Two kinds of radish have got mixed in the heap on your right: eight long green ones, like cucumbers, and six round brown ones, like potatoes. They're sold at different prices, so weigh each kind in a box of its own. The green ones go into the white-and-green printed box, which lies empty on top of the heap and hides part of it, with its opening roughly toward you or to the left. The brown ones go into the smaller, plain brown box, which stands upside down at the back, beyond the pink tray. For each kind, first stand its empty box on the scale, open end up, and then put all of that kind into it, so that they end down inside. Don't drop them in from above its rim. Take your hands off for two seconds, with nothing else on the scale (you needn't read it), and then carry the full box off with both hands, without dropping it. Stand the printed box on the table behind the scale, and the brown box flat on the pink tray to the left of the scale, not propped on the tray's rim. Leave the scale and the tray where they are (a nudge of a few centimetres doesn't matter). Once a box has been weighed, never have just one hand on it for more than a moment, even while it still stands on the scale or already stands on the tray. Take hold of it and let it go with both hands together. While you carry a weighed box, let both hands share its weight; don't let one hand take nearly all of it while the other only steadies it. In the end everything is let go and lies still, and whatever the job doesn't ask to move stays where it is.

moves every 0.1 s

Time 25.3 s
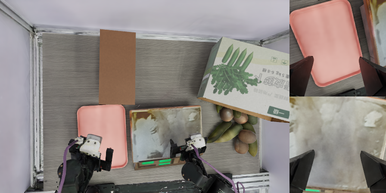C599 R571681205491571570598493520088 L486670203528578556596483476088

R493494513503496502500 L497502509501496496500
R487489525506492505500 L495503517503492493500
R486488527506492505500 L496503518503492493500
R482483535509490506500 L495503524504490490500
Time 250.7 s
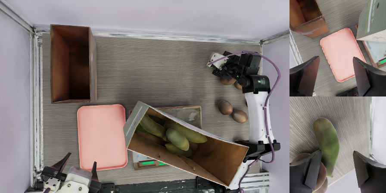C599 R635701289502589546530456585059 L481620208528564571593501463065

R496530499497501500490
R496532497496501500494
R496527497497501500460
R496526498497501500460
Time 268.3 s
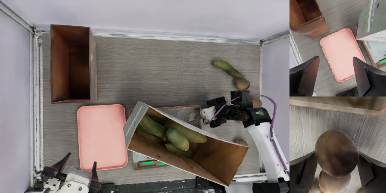C599 R617705232471595496483499599071 L481620208528564571593501463065

R502506483496501496490
R502503484496501496490
R502501486496500496515
R502499488497500496515
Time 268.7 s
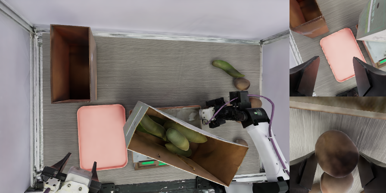C599 R617707231471595495483500599077 L481620208528564571593501463065

R502498488497500496514
R502499488497500496500
R502499488497500496500
R502499488497501497500
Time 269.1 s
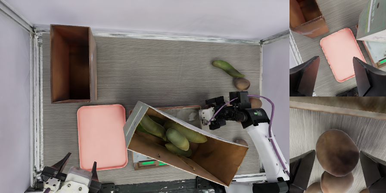C599 R617706231472596495483500598085 L481620208528564571593501463065

R502499489497501497500
R502500491497501498500
R501501494
R501502496
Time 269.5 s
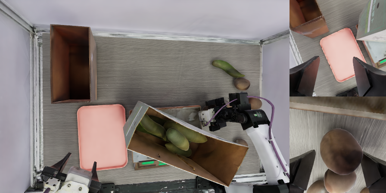C599 R617706229474596494483501599085 L481620208528564571593501463065

R500502496
R500502496
R500502496
R500502496
R500501498
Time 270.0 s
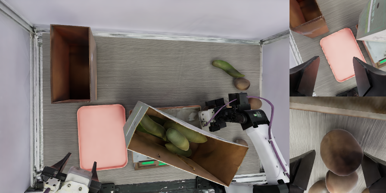C599 R617706228474596493484503599085 L481620208528564571593501463065

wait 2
R500500502
R500500503
R500500503
R500500503
R500500503
R499500503
R500500502
R500500502
R500500502
R500500502
R500500502
R500500502
R500500502
R500500502
R500500502
R500486498499500500500
R500471493497500500500
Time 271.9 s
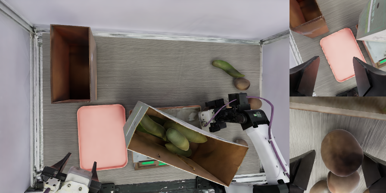C599 R617705227474596491484504599085 L481620208528564571593501463065

R500447494496502502500
R500429496497503503500
R506436508499508505500
R510453515500512508500
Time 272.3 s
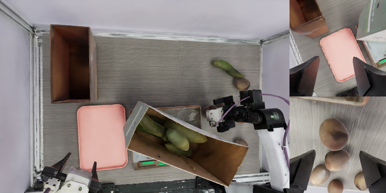C599 R617687232472596496485500599085 L481620208528564571593501463065

R516471520500515510500
R520490526499519511500
R519500531500521512500
R512502525500517511500
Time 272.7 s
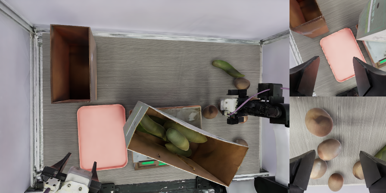C599 R624683241465593503502497600085 L481620208528564571593501463065

R512501529502517511494
R514500537505518512494
R511500532504515510500
R515504534504517511495
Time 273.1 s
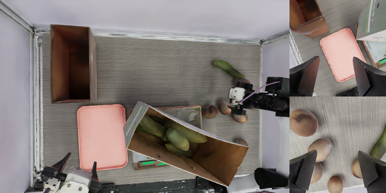C599 R629683248458590511517495598079 L481620208528564571593501463065

R516505537504518512495
R511502532505515511500
R515504536505517511495
R517505537505518512495
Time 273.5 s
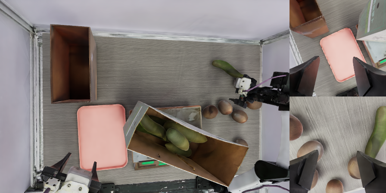C599 R634685256454587520531495595072 L481620208528564571593501463065

R520505545507520514500
R523507546507521515500
R518506535505516512500
R515503532505514511500
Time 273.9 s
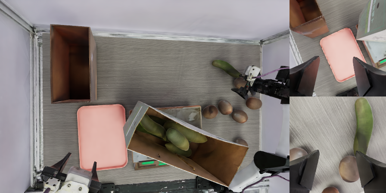C599 R641688266451581531548495587070 L481620208528564571593501463065

R512500530505512510500
R512499529506512510500
R512501525505511509500
R512503520504509507500
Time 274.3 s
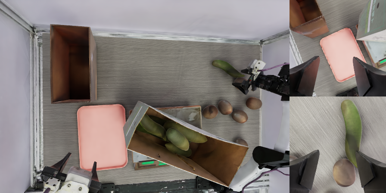C599 R643690272450577538557497582070 L481620208528564571593501463065

R511502519504507506500
R509501518504506505500
R509501517504505505500
R509501515504505504500
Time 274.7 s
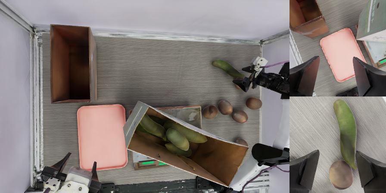C599 R645691275450576541561497579070 L481620208528564571593501463065

R510501515504504504500
R509501513504504504500
R507500512504503504500
R505500508503503503500
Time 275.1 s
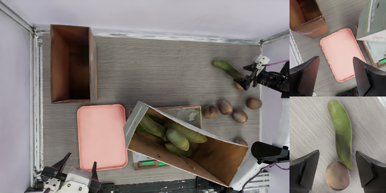C599 R647691277450575544563497578070 L481620208528564571593501463065

R504500508503502503500
R503500507503501503500
R503501506502501503500
R503501506502501503500
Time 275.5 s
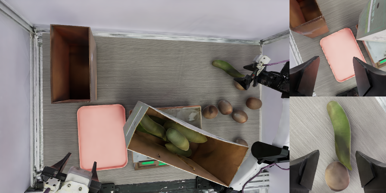C599 R647691278449574544563497577070 L481620208528564571593501463065

R503501505502501502500
R503499504
R501497503
R500497502
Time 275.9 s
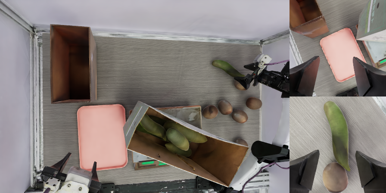C599 R648692279449572546564497577070 L481620208528564571593501463065

R499498501
hold
hold
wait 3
R499501499
